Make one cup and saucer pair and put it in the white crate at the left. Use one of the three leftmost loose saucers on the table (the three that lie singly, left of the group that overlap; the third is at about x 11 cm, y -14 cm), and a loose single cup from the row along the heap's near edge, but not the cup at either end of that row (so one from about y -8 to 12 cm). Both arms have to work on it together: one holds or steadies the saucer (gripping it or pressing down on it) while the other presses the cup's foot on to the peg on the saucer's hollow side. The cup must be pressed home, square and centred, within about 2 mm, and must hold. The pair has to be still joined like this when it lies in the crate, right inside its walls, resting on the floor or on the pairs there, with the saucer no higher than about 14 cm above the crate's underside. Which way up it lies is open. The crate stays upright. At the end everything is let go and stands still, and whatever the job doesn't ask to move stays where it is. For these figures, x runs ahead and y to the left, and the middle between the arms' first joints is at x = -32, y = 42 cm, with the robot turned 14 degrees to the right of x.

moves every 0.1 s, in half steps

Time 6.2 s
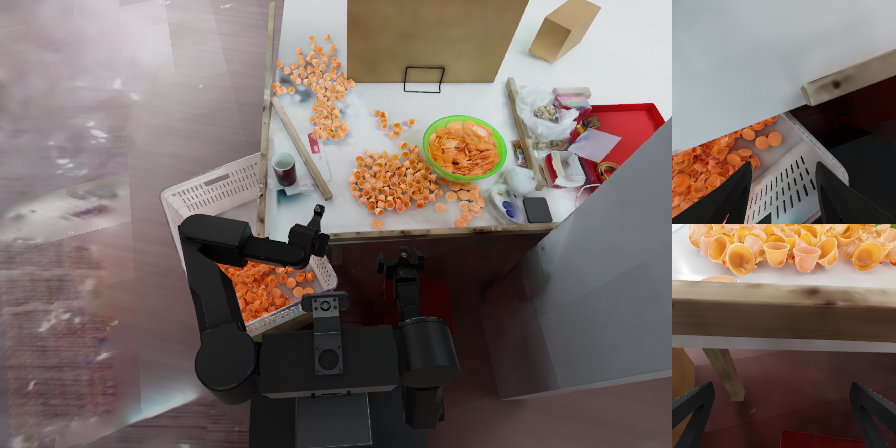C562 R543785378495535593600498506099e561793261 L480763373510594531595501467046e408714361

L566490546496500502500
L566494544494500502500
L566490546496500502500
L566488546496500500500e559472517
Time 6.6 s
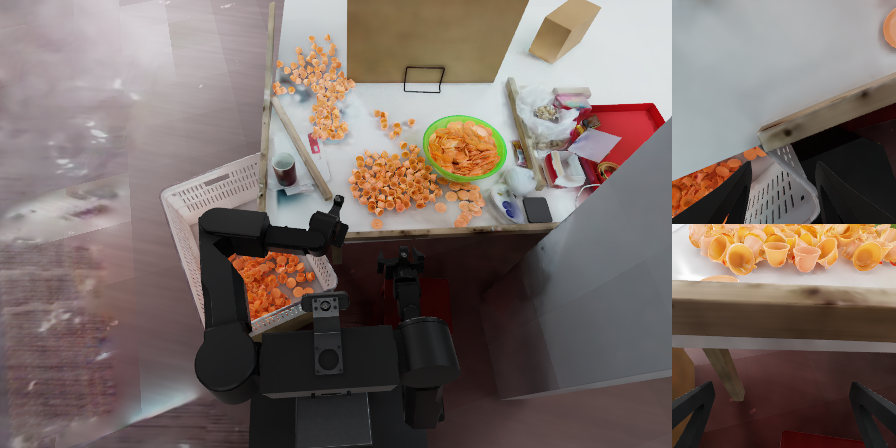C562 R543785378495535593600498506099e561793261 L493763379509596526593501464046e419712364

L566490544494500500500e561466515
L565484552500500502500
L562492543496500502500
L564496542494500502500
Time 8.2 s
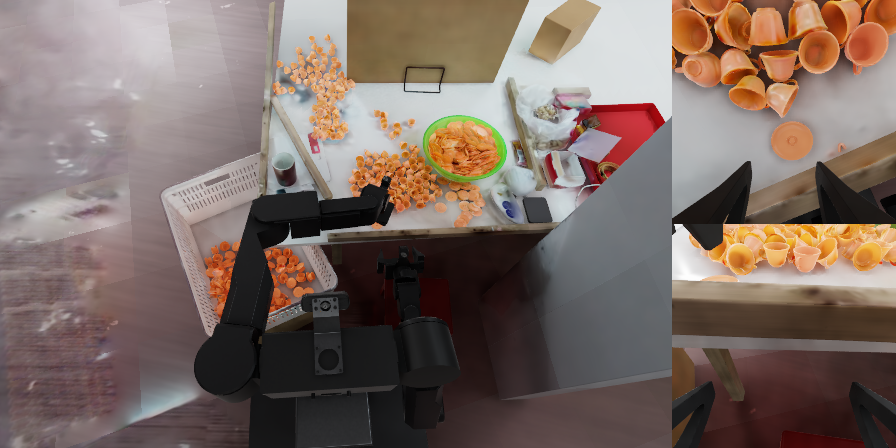C562 R543785378495535593600498506099e561793261 L526767396508598516591499458046e453704367

L514504507
L514506507
L510504507e516490497
L506504502e512488499
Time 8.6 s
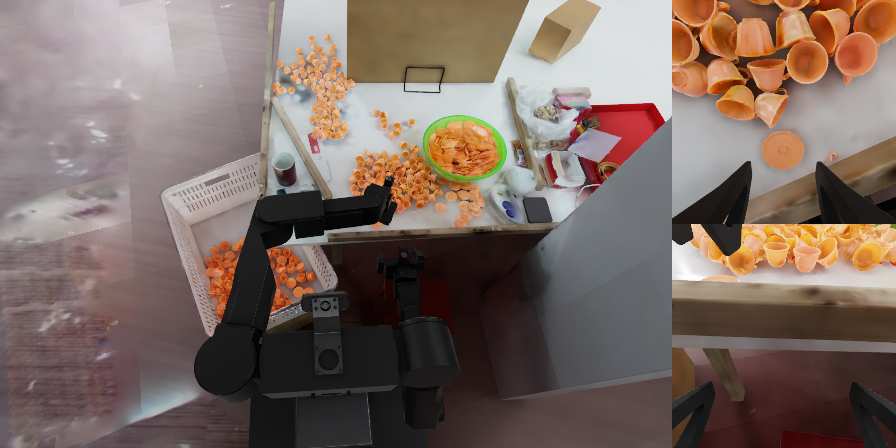C562 R543785378495535593600498506099e561793261 L528768396508599515591499458046e455703366

L500500504
L500490508
L502494504
L502494504
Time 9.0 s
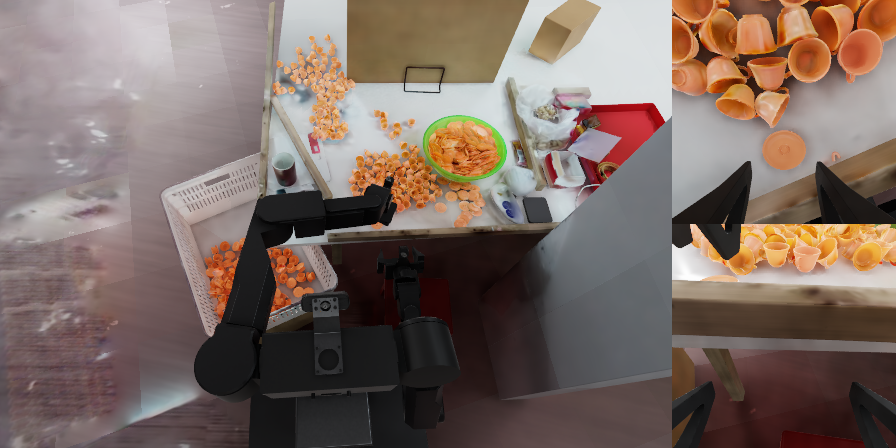C562 R543785378495535593600498506099e561793261 L528768396508599515591499458046e455703366

L502496502
hold
hold
hold
L500512502498502502500
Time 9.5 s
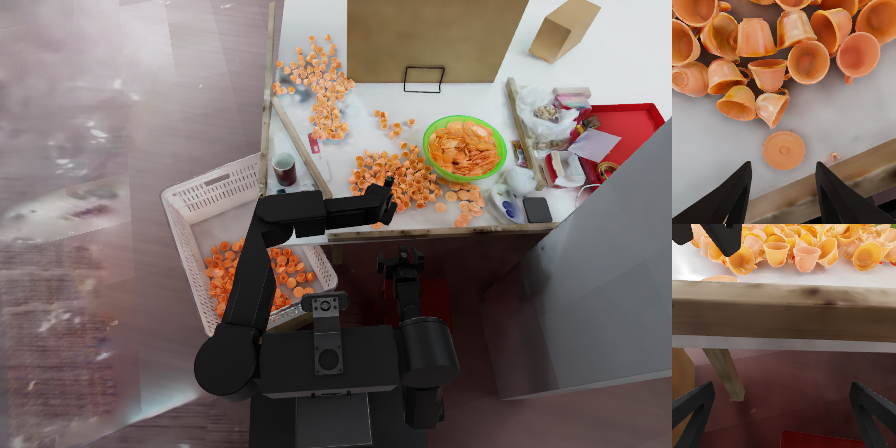C562 R543785378495535593600498506099e561793261 L528768397508599515590499457046e456703366

L500524502
L498528502
L498528498
L498528496
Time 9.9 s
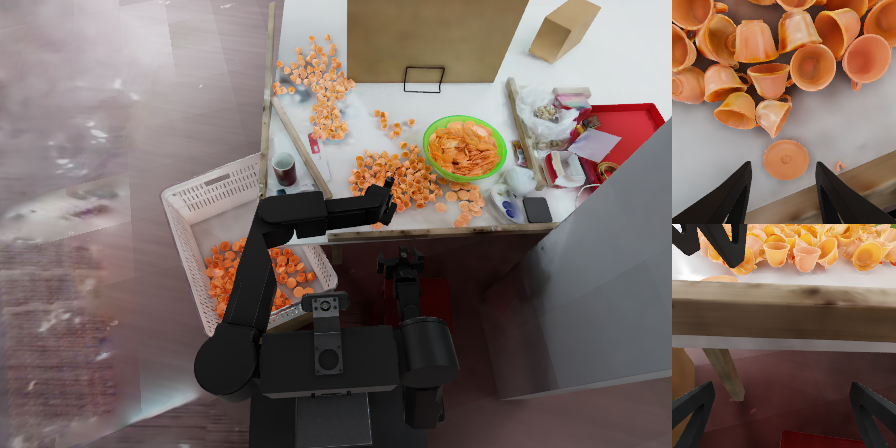C562 R543785378495535593600498506099e561793261 L528770398507599515590500457046e456704366

L500528498
L500526498
L500526496
L498526496
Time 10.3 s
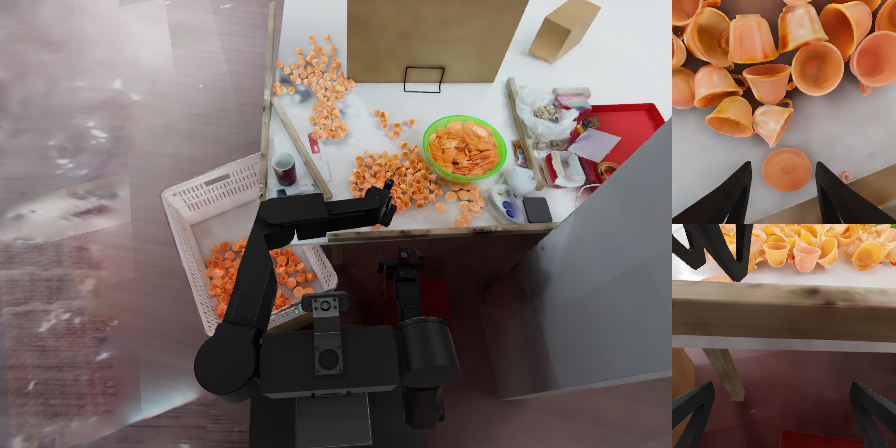C562 R543785378495535593600498506099e561793261 L528773398507599515590500457046e457706366

L498522496
L498516496
L500512496
L500510496
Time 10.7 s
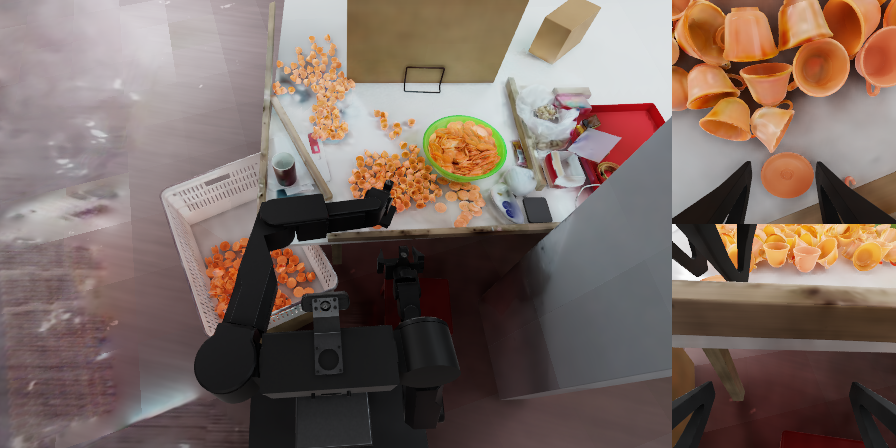C562 R543785378495535593600498506099e561793261 L528775398507599515590500457046e457707366

L500508496
L500504498
hold
hold
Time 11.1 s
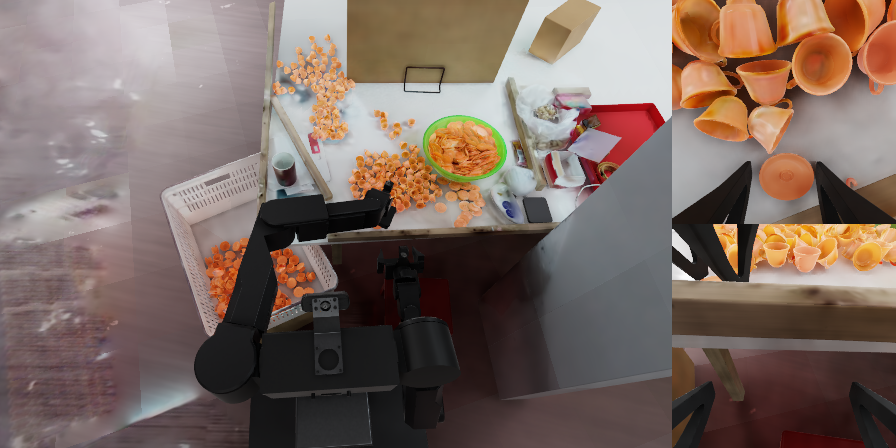C562 R543785378495535593600498506099e561793261 L528776398507599515590500457046e457707366

R500500500500500500460 L500502498498500500460
R500500500500500500460 L500502498498500500460
R500500500500500500460 L500500500498498500464
R500500500500500500469 L500500500498500500464
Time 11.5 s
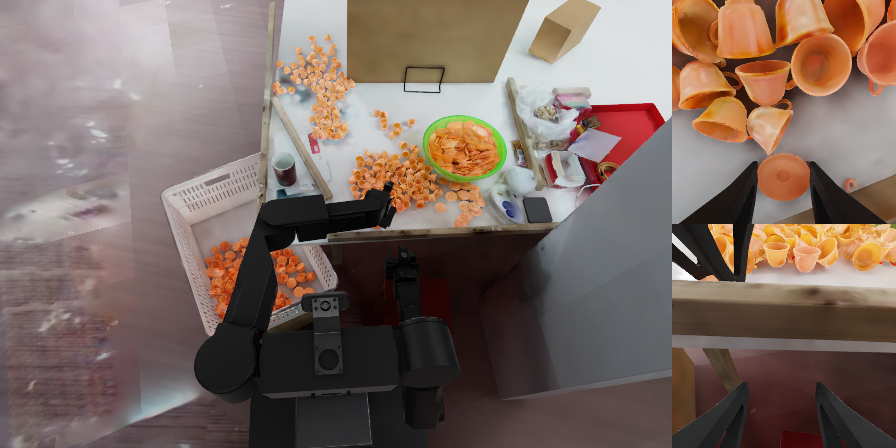C562 R543785378495535593600498506043e561793261 L528776398507599515590500457037e457708366

R500500500500500500485 L500500500500500500464
hold
hold
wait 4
L492480502500512500490
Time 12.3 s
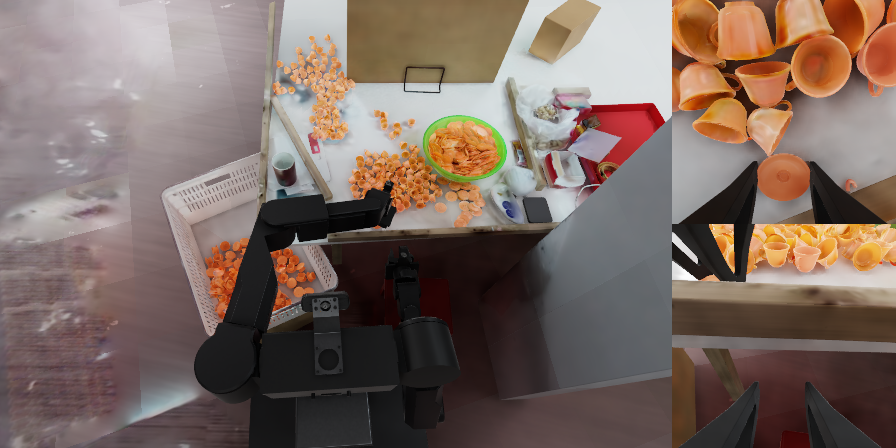C562 R543785378495535593600498506033e561793261 L528776397508599514590499456037e456707366

L484460503500524500490
L467456514502532500490
L448460527504534500490
R500470498496506502500 L443482525504532502490
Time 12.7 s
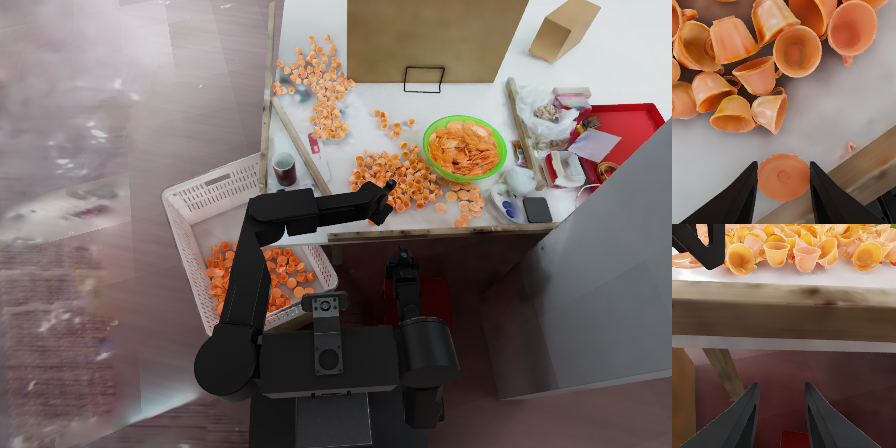C562 R543786378496538592600498506033e561793262 L524770398511599511576498435037e450703367

R500440496492512502500 L445492519504530502490
R496422504502510502500 L461494514502520502490
R494408508506508504500 L461492516502520500490
R498418498496510502500 L459492518504528500490
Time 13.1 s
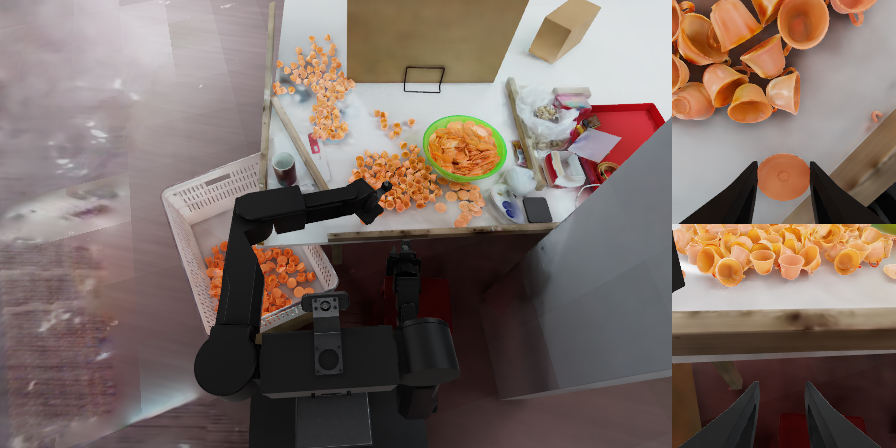C562 R545777376503547588600498498033e557795268 L518771398513599508561498421037e442702367

R494420502504508502500 L457492522504518500490
R489414517506510504500 L453492521502518502490
R491424520494514504500 L455492518502530500490
R484426527502508506500 L459492524504518500490
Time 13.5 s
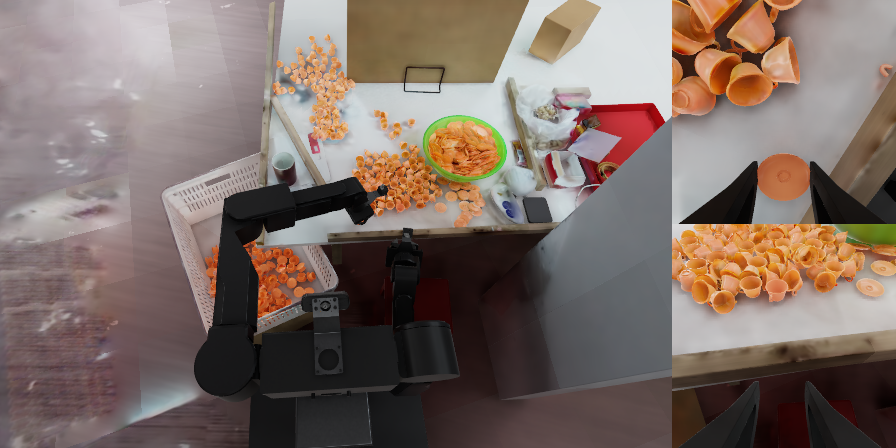C562 R545765378510551585599499489033e551797283 L513771399515599504545497410037e436701367

R487446545504508504500e485496593 L450492531504512502490e470478496
R495482558492512502500e485492591 L452490527504524500490e472476496
R489486559494506502500 L459488526504516502490
R488492565496508504500 L450492531504514500490
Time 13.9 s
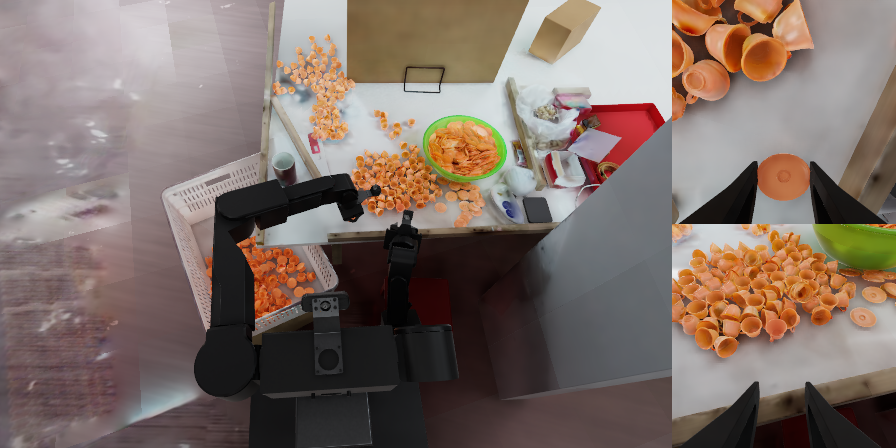C562 R546759387516552584598500481033e548796299 L507771400516599503529498404037e432699367

R493510560490510503500 L453496525504524500490
R489512557490506503500 L455494526504516502490
R493502552494504502500 L460502528504504502490
R498510540492504502500e502488538 L473506523504504500490
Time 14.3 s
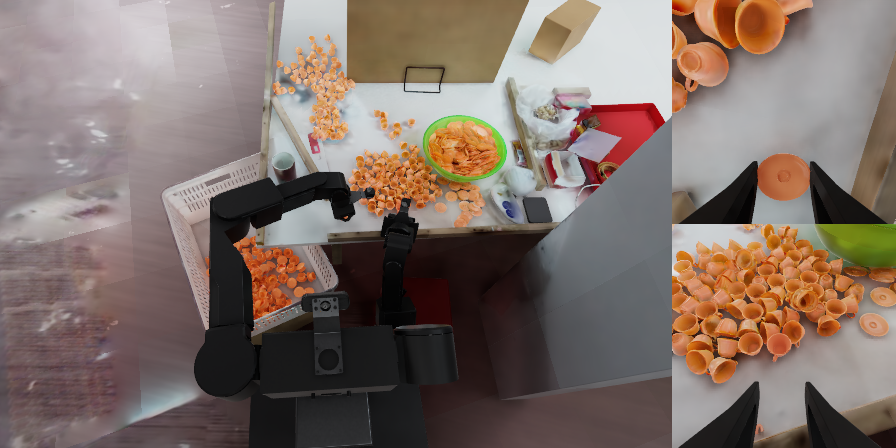C562 R545761396519558579597501476033e544794307 L502772402516599501516499401037e430699366

R500512538492504502500e502488536 L475510519502504500490
R498506532 L475508519
R501506526494500498500 L477512515
R501510520494500500500 L481512511
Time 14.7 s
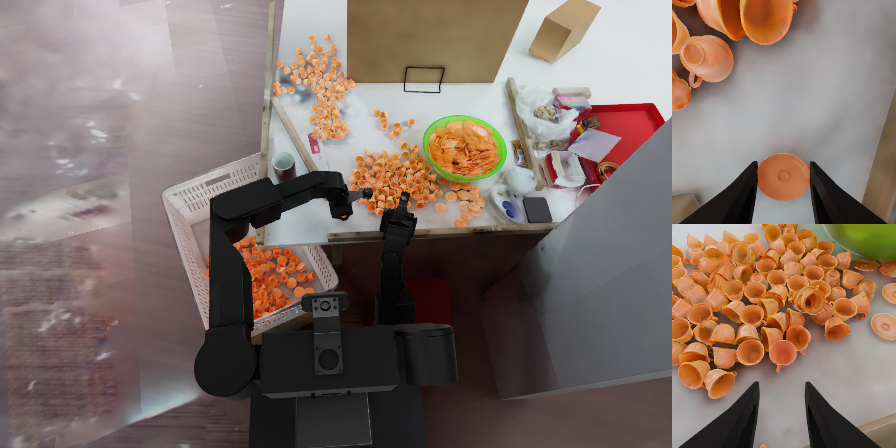C562 R545763400519561577597501475033e544793311 L500774404516599502514499401037e430699366

R503506522 L481512509
R505508518496500500500 L483510511
R507508518494502500500 L483510509
R507504520 L483510509
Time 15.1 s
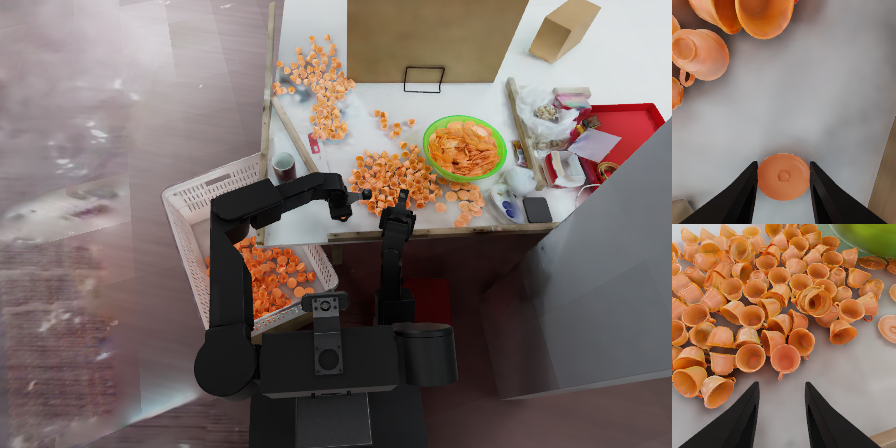C562 R545765403520563575597500475033e544792313 L500775404516599502514499401037e430700366

R505502514 L483506509
R506502508 L483502509
R506498506 L485502511
R506498506 L483502511
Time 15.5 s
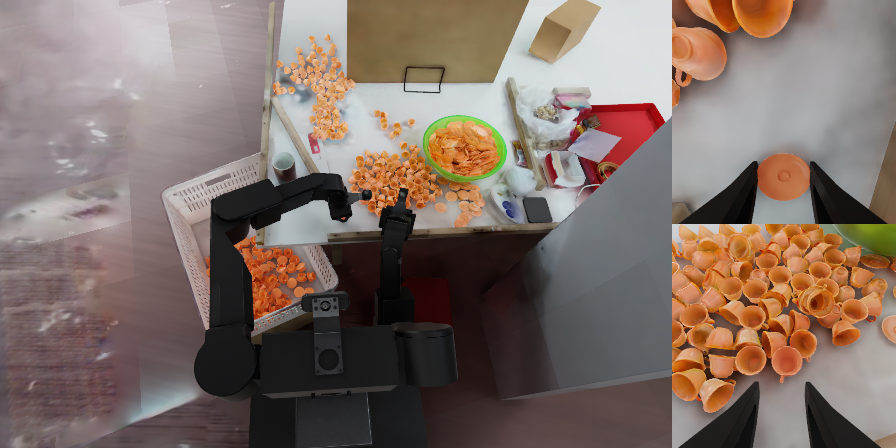C562 R545765403520564575597500475033e544792313 L500776404516599502514499401037e430700366

R506498506 L483500511
R506498506 L488502507
R506496504 L494502504
R506496502
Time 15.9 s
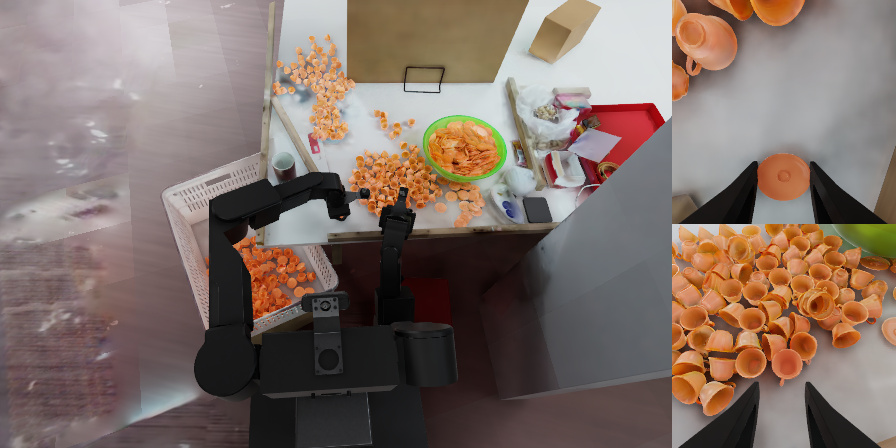C562 R545765404520564575597499475033e544792314 L499776405516599502515500401037e429700366

R506498500
hold
hold
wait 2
L498500500500500500514
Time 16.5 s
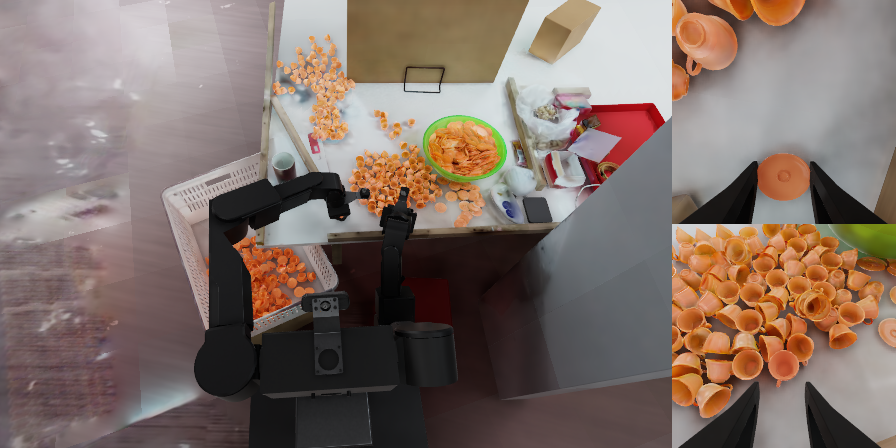C562 R545765404520563575597499474033e545792314 L499776405516599502515500401037e428701366

L498498500500500500513
L498498500503500486512
L502496500506500470500
L496498496504500462500
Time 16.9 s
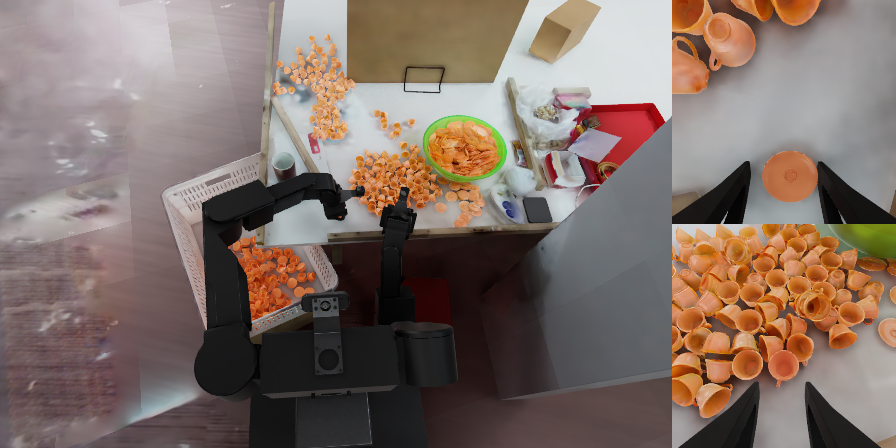C562 R545765404520563575597499474033e545792314 L498776407529596506516501401048e423702365

L503496488502504462500
L507494486504504462500
L507494486504502462500e445544483
L507494484502502462500e447550481
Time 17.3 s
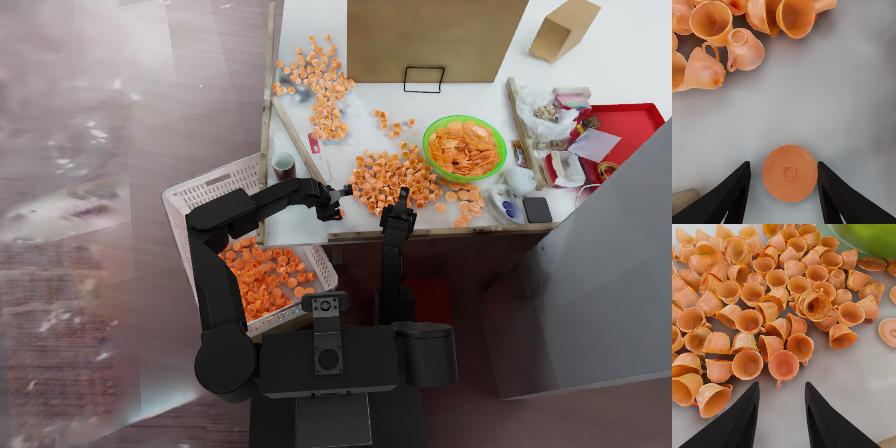C562 R545765404520564575597499474033e545792314 L497775407552585510517501401048e412709362

L507496484502502462500
L509492486504504462500
L511490487504504462500
R504518504492500504500 L509490488504502464500
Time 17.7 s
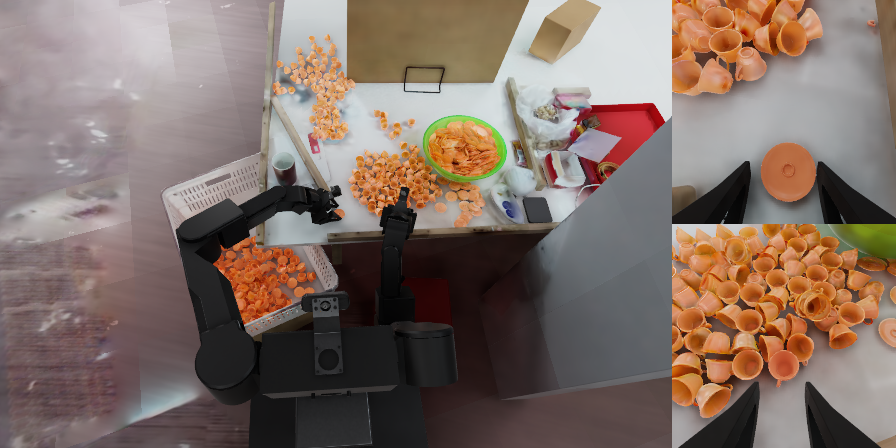C562 R545765404520564574597500474033e545792314 L497775407572568512516501401048e404717359

R506532508488500503500 L509492488504502466500
R508534508488500501500 L511492489503502476500
R505526512490500501500 L511492489501502476500
R507518516494500502500 L511488491503504474500
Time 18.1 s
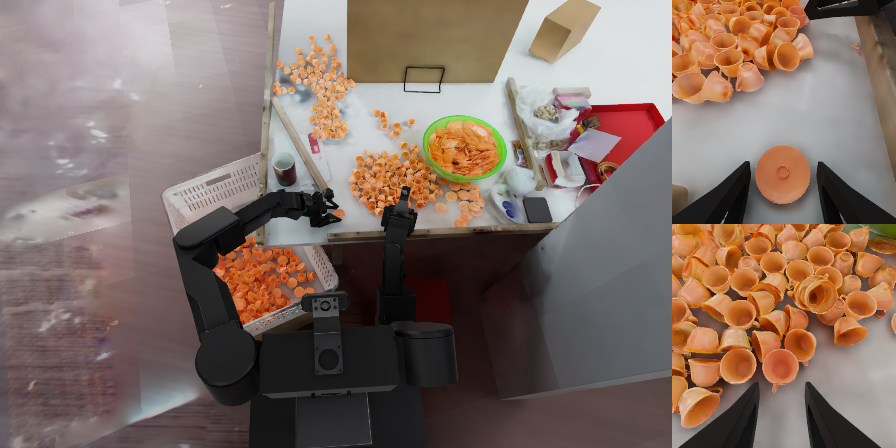C562 R547770406518569570597500474033e545791315 L497775405584553513515500401048e400722356

R507514520 L504494494501502476500
R503510512496500500500 L504490500503500486500e493526490
R501508510 L504496502502498492500e496520494
R501500514 L504496502500500494500
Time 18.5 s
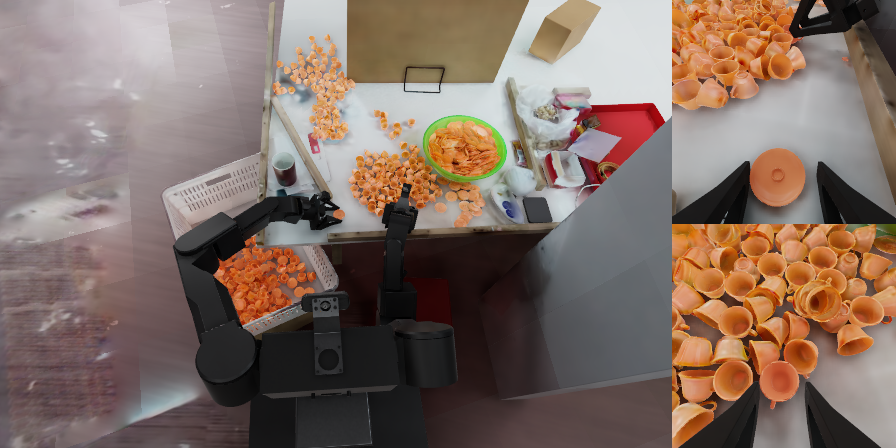C562 R547771408518570569597500474033e546791317 L498775404588545513515500401048e399727354

R503500516 L504498502500500496500
R505502516 L504500504500500496500
R503504512 L506500500
R502504506 L506500500
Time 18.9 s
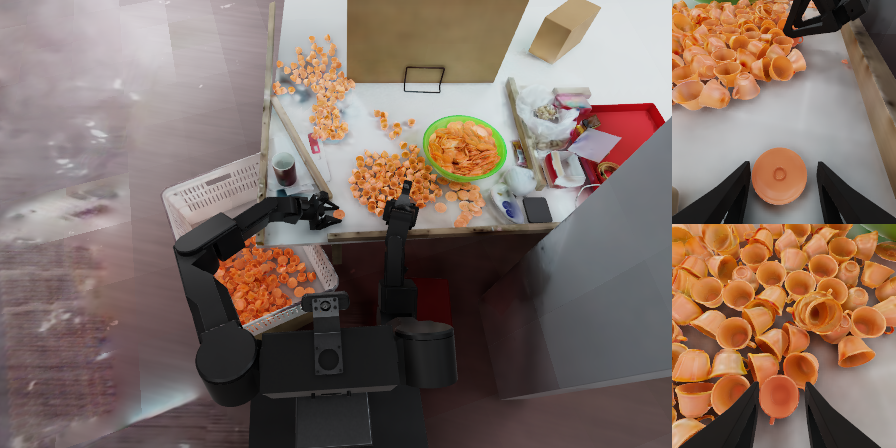C562 R548771411518570569597500474033e546790319 L498775405589544513515500401048e399727354

L506500500
L506500500
L506500500
L506500500
L506500500
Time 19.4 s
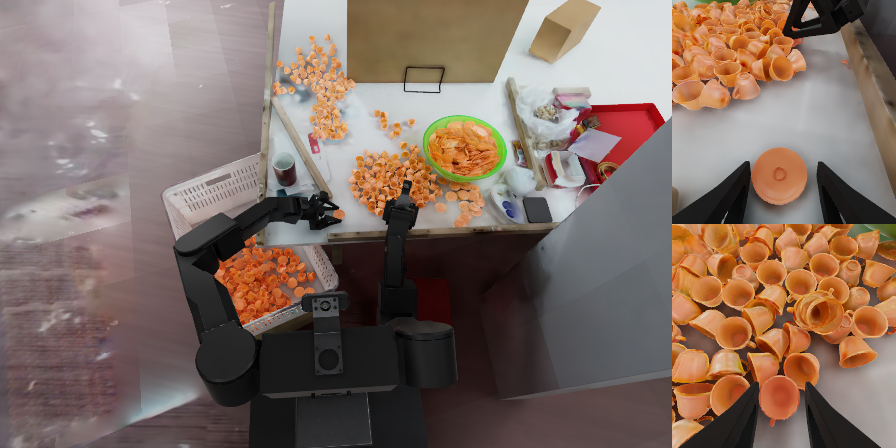C562 R548772411518571568597500474033e546790319 L497775405589543513515500401048e399727354

hold
hold
hold
R500500500500500500467 L502500500500500500460
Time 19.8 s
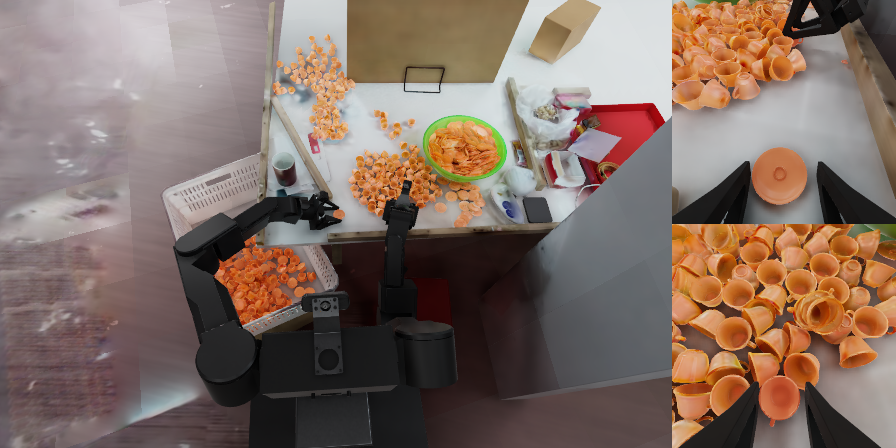C562 R548771411518571569597500474030e546790319 L497775405589543514515500401042e399727354

R500500500500500500467 L502500500500500500460
R500500500500500500474 L504500494500502500464
R500500500500500500474 L504500494500502498464
R500500500500500500474 L504500494500502498464
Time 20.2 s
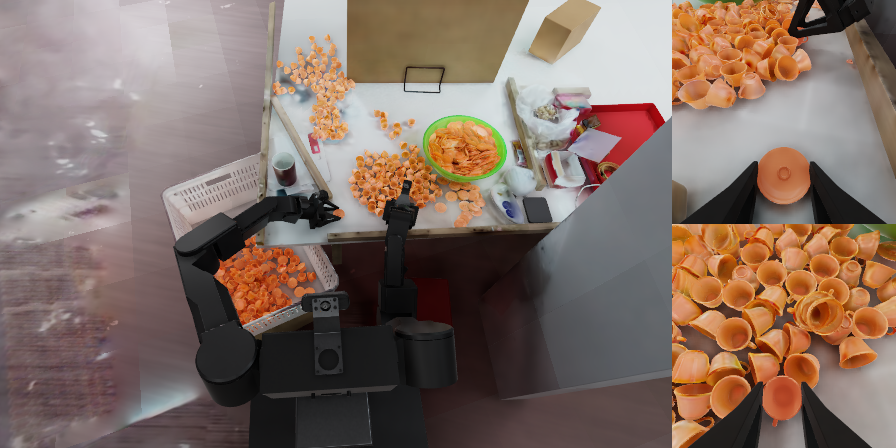C562 R548771411518570569597500474027e547790319 L497775406589543514516500401036e399727354

L504500494
L504500494
R496478494506486498490 L504500494
R493458490512472499490 L504500496
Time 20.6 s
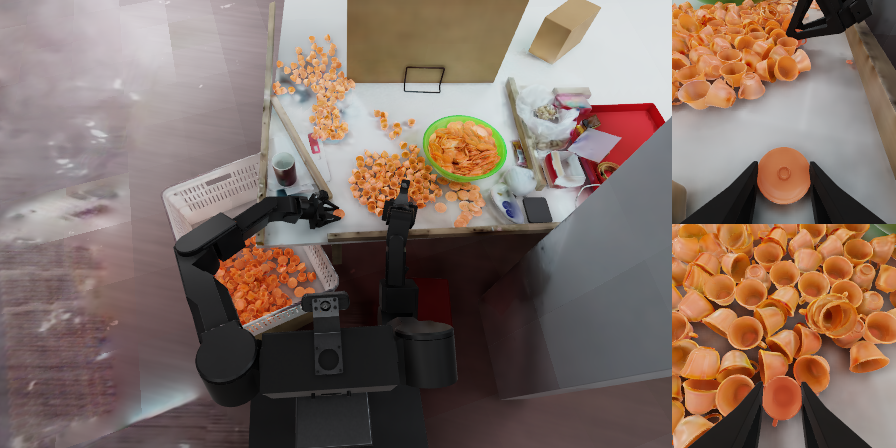C562 R546770411512570571598501482027e548790319 L497775406589543514516500401036e399728354

R499448486516468497490 L502502496
R497456484512466497490
R487472487506466496490
R485478489504466496490
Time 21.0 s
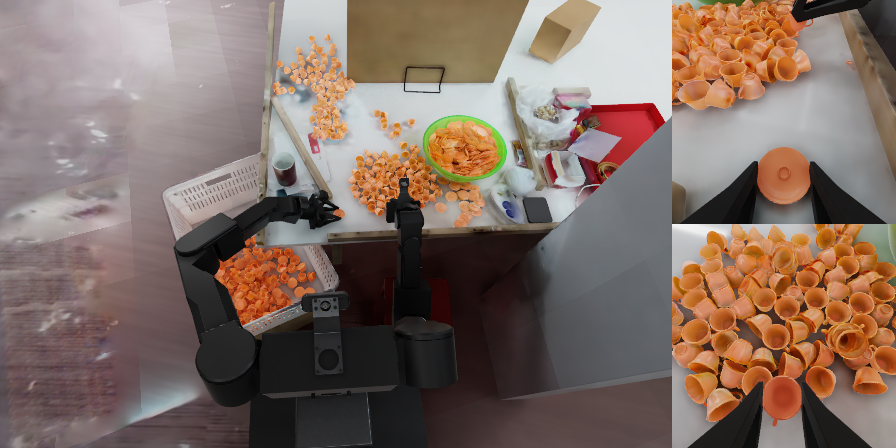C562 R543764410493566575600501509027e559788319 L497775406589543514516500401036e399728354

R480484491502464496490
R482484495502466496490e568478506
R482482501502466496490e575470512
R476488501500462492490
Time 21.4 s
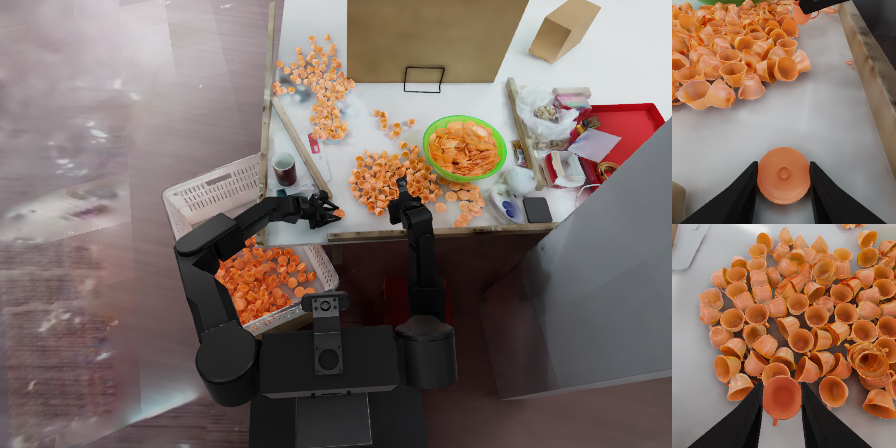C562 R540760409475565572594500534027e571784320 L497775406589543514516500401036e399728354

R464498502498460494490
R464502502498462496490e567458520
R468502502496462496490e579446522
R478506501497462488490
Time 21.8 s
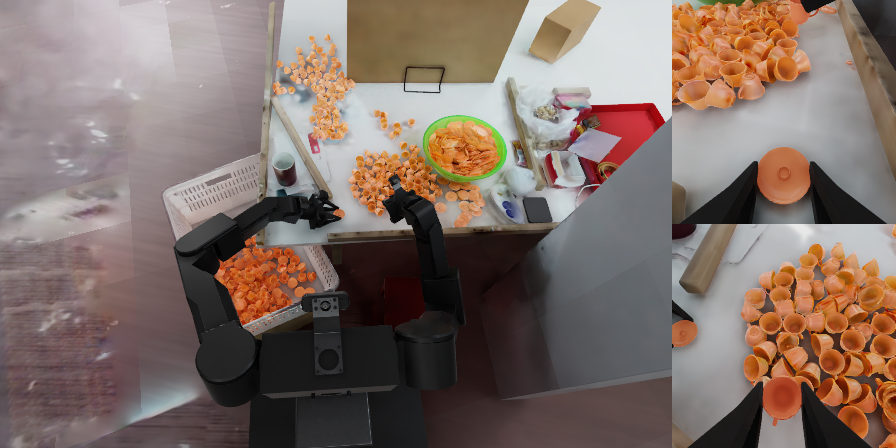C562 R534758409457565562581498558027e583776323 L497775406589543514516500401036e399728354

R470504502496462494490
R462506500496460496490e548444531
R470510500496462494490e558432531
R484514499495464488490
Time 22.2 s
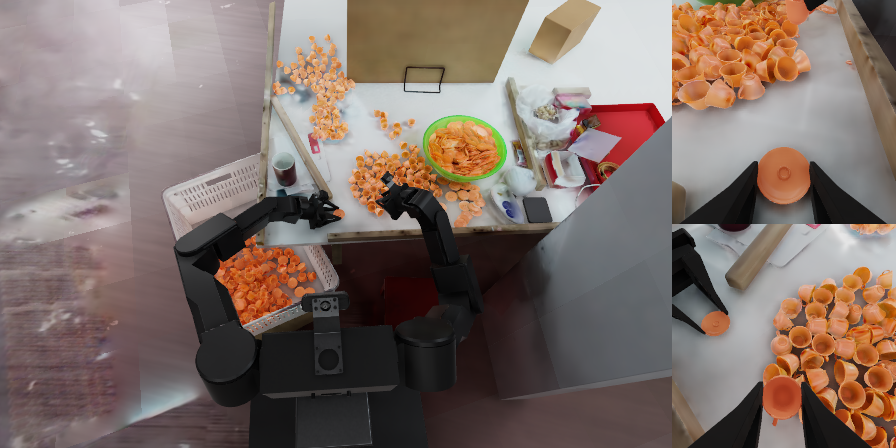C562 R528757409443566548562497578027e592765329 L497775406589543514516500401036e399728354

R472516500494462494490
R462518500494460496490e520444539
R470520500494464496490e522436541
R482524499495464490490
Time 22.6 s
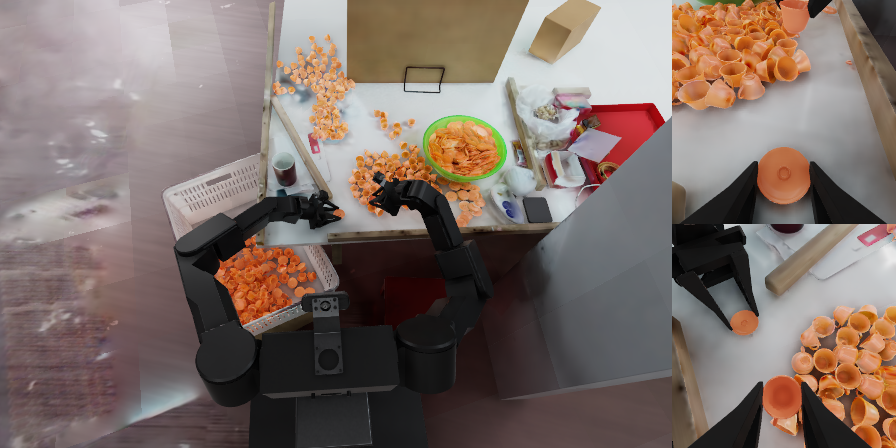C562 R522757409432567530537496593027e595755337 L497775406589543514516500401036e399728354

R478524501494464494490
R468526500494464496490
R462524500492462496490e483446551
R462524498492462496490e481436555
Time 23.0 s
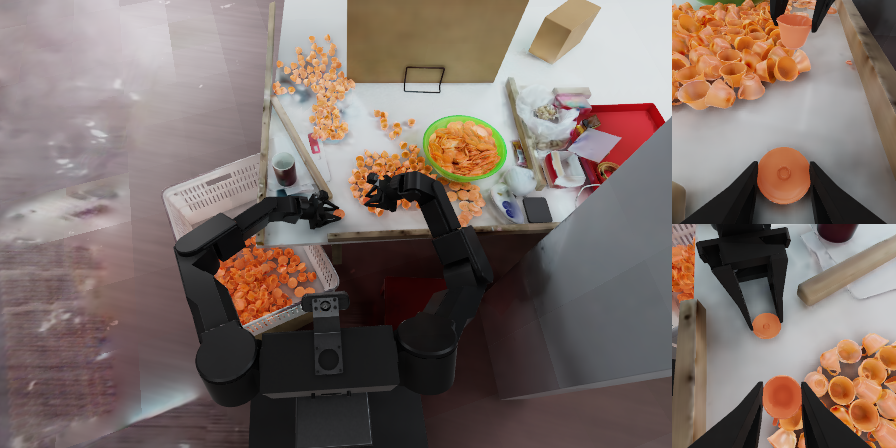C562 R516758408427568510511497599027e592747345 L497775406589543514516500401036e399728354

R472526500494462492490
R470528500494464494490
R470528500492480494490
R470524498494490496490e483474523
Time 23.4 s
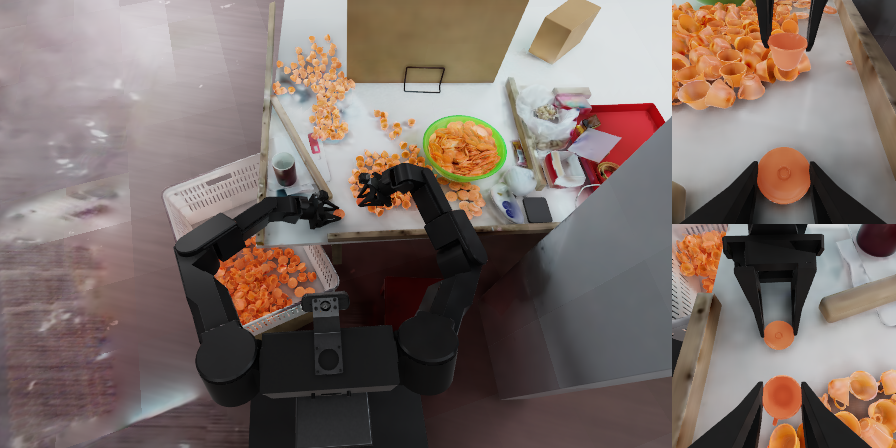C562 R511760408427568495491498600027e587739353 L497775406589543514516500401036e399728354

R478520493496492498490e493478514
R488524495499494490490
R486520495498494494490
R480520491498492496490
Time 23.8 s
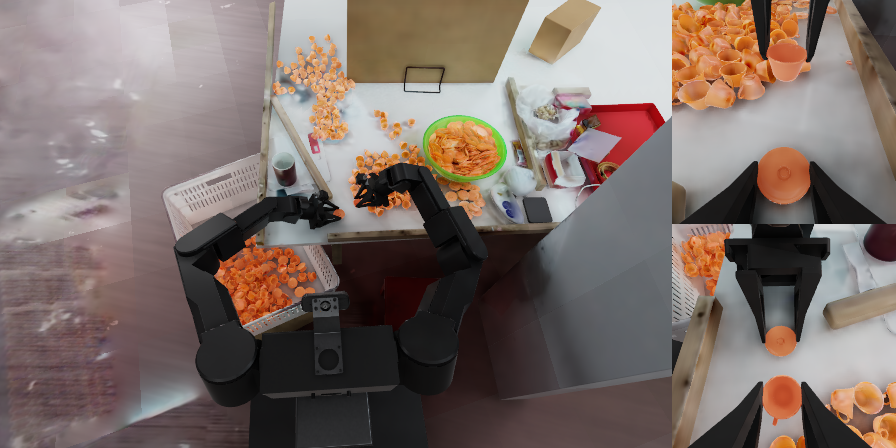C562 R509761408428569492488499599027e586736355 L497775406589543514516500401036e399728354

R474520493498492496490
R474518493498492496490
R480518493498494496490
R486514493e496490508
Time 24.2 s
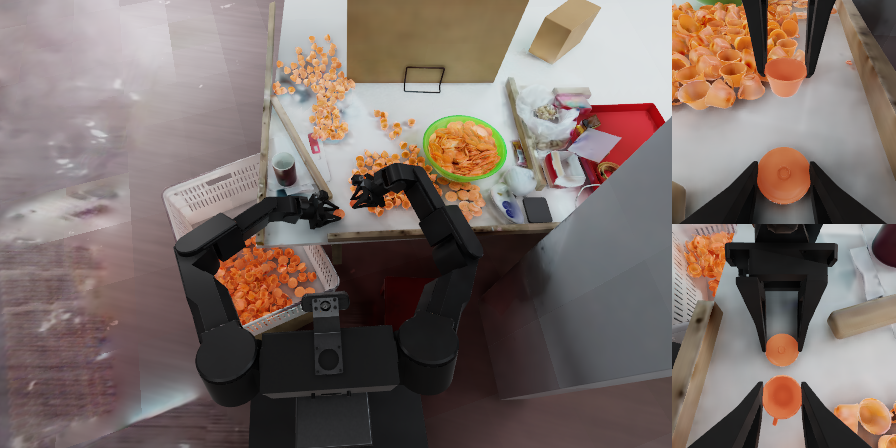C562 R506762408428569490485499599027e584736356 L497775406589543514516500401036e399728354

R492514494e498490504
R498514494500498492490
R500512496
R498512494
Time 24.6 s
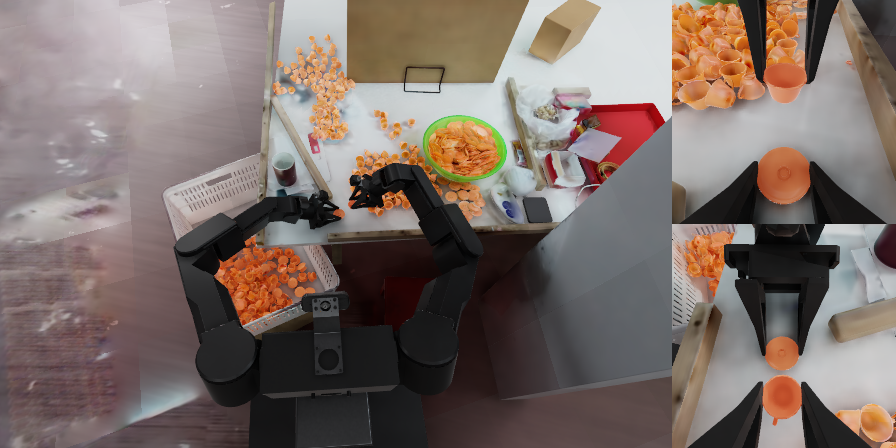C562 R505763407429569490485499599027e584735357 L497775406589543514516500401036e399728354

R498510494
R498506496
R500502498
R498502498
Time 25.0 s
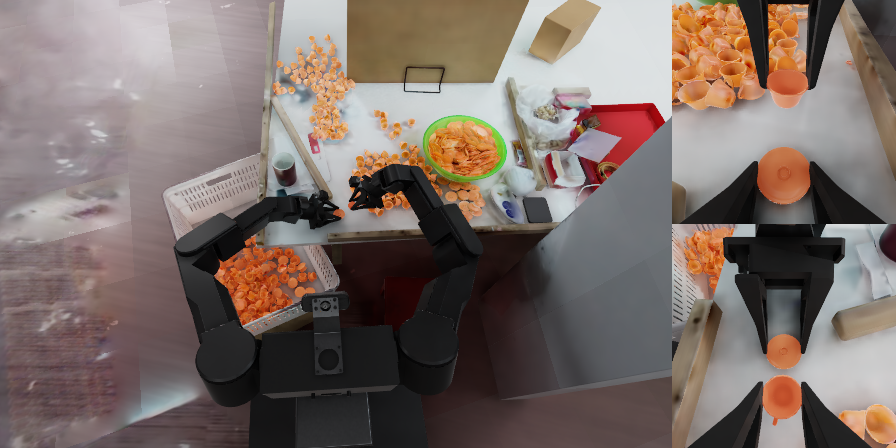C562 R505764407430570489484500599027e583735357 L497775406589543514516500401036e399728354

hold
hold
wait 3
R480504497
R464508494
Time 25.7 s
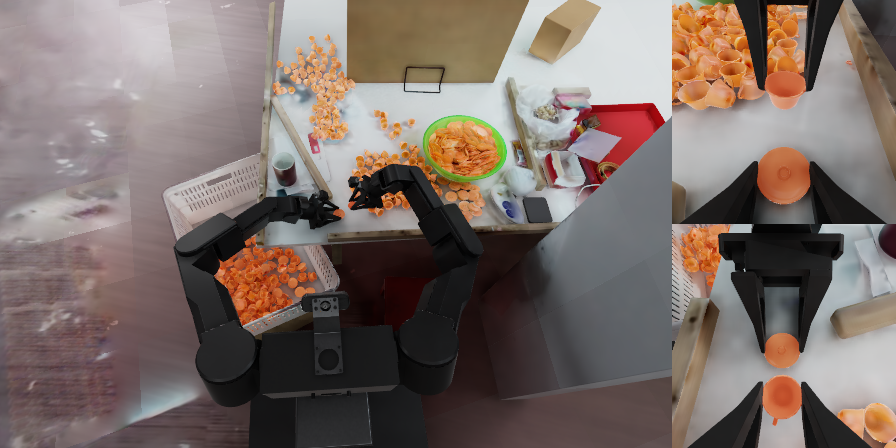C562 R505764408431572491486499599027e583735357 L497775406589543514516500401036e399728354

R460506490
R457504490500496504490
R464510490
R468512490
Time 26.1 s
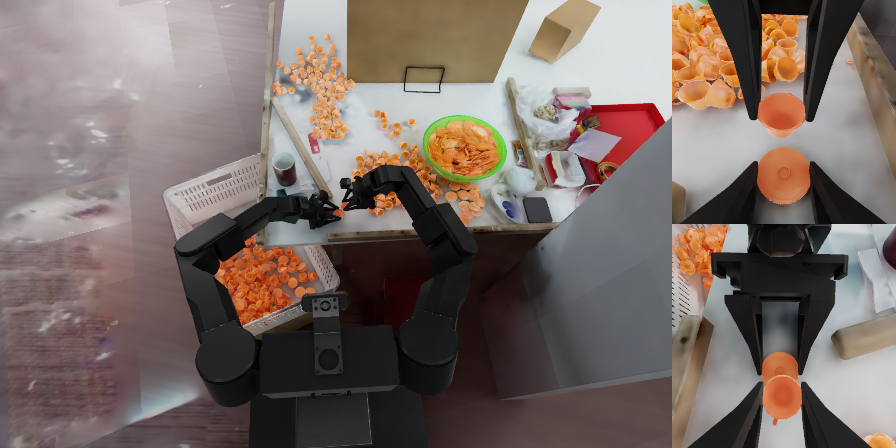C562 R499765407432573491484498599027e580736358 L497775406589543514516500401036e399728354

R472512490496498504490
R476508493496500506490
R482508495
R488514495
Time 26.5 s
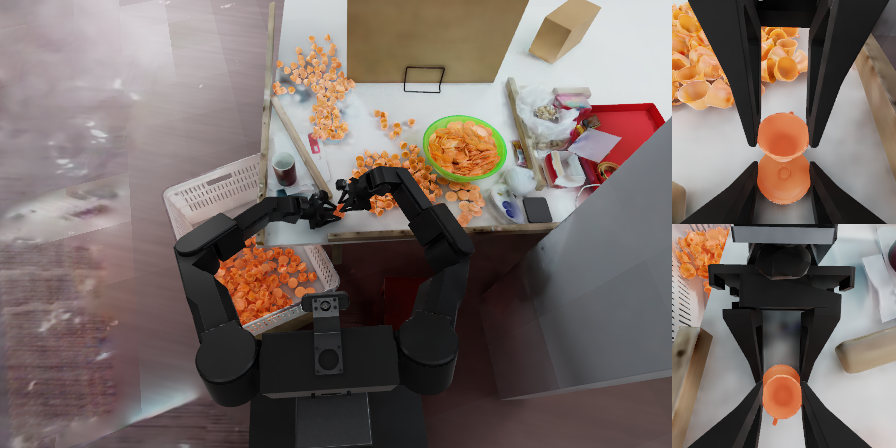C562 R496766406432572490484499599027e578738359 L497775406589543514516500401036e399728354

R490518495
R488518495
R490514497
R492510498
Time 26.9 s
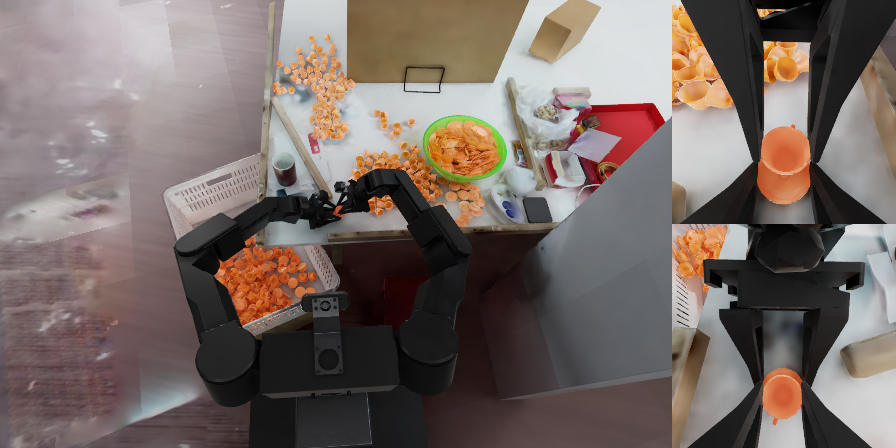C562 R495767406431572490484498599027e578739358 L497775406589543514516500401036e399728354

R496506500
R496506500
R496506500
R496506500
R498508500
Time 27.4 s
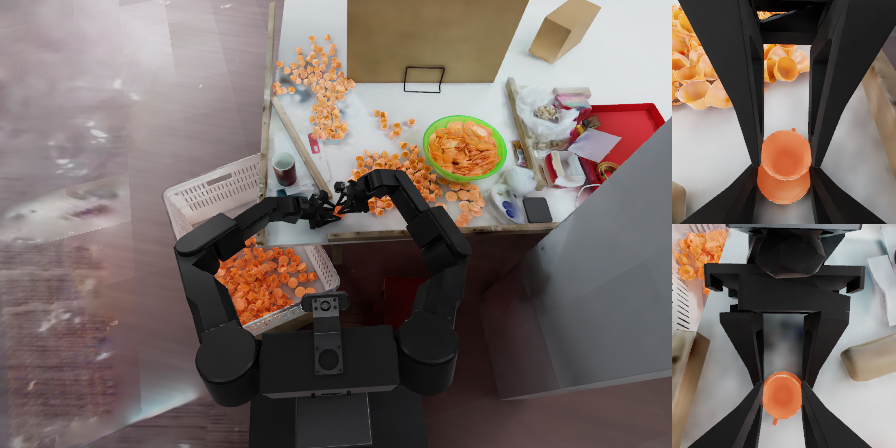C562 R495768406430571489484499599027e577740358 L497775406589543514516500401036e399728354

R500506500
hold
hold
hold
R498506502
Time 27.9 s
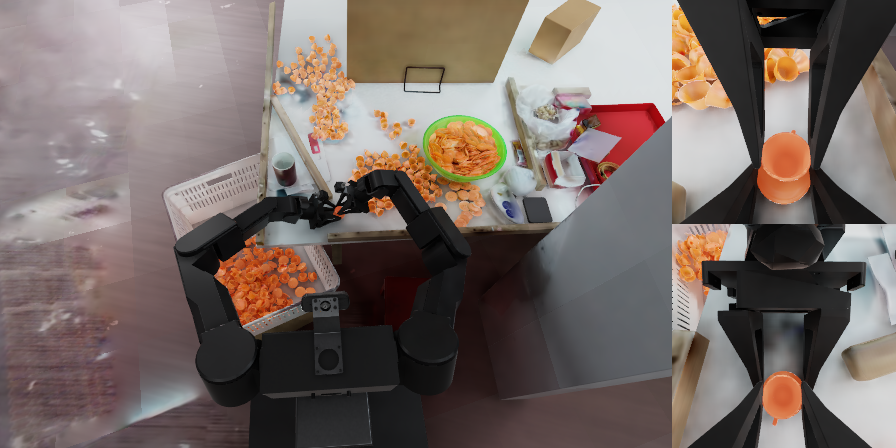C562 R495768406430571489484499599027e577741358 L497775406589543514516500401036e399728354

R498510502
R498514500
R500514500
R502518500
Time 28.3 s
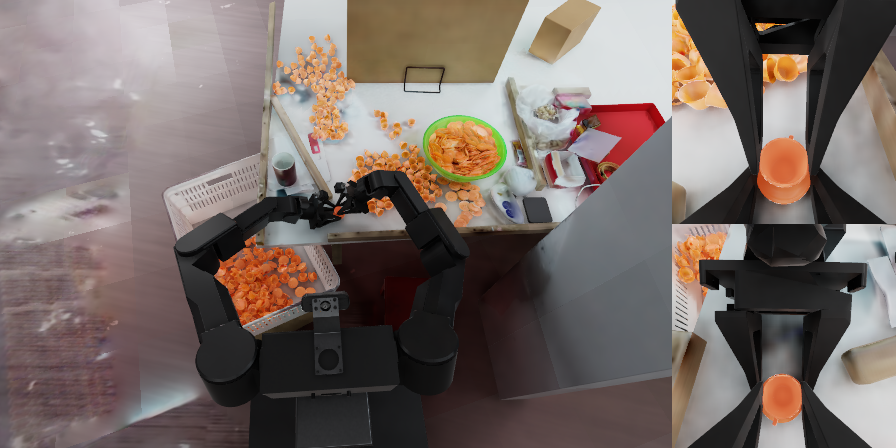C562 R494769406429569489483498599027e576741358 L497775406589543514516500401036e399728354

R502522500
R502526500
R502530500
R502530498496502494490
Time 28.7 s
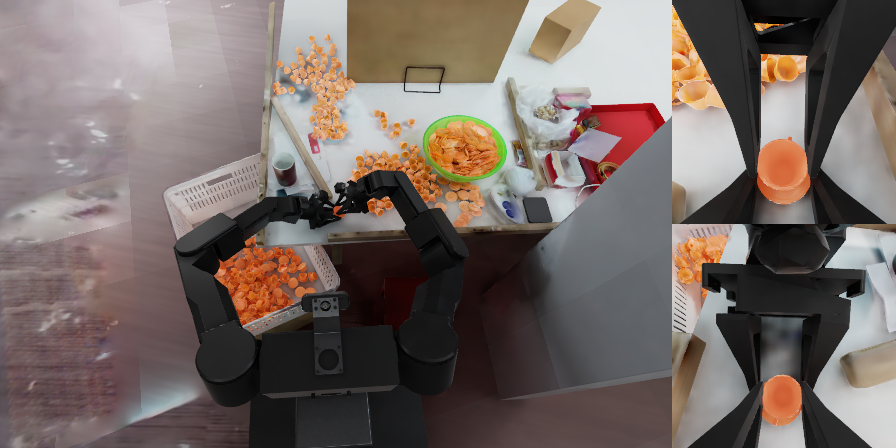C562 R493768406428568490482496598027e576742358 L497775406589543514516500401036e399728354

R504532498496502494490
R506524498496502494490
R504518500494504494490
R504518498494504494490
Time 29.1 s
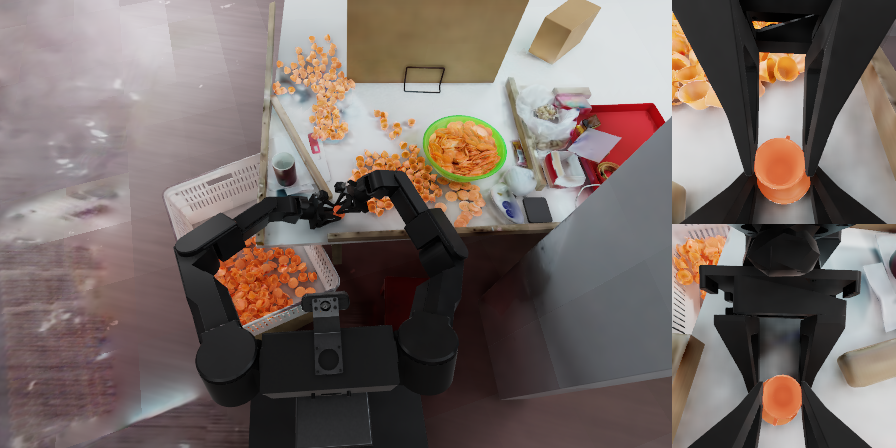C562 R494768407428568490484497599027e576742358 L497775406589543514516500401036e399728354

R504520496496502494490
R504520492496498494490
R504520492498498494490e504492502
R504520492498498494490
